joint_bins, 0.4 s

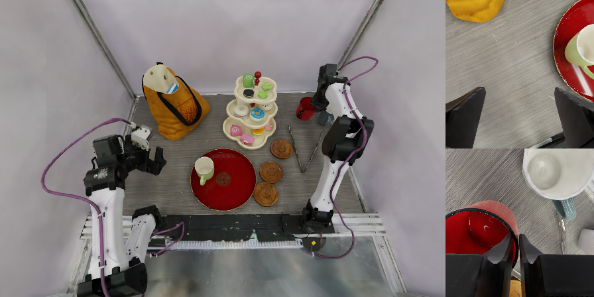R joints -10 126 117 -52 19 30, 506 -425 138, 40 -39 -83, -70 -72 0, 6. L joints 14 43 51 -52 30 27, 216 288 220, 72 -32 -61, -42 -91 -1, 85. Camera -116 16 854, 50 2 -87, -1 -100 -2

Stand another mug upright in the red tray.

128 129 130 126 128 127 0 128 128 128 128 128 128 255
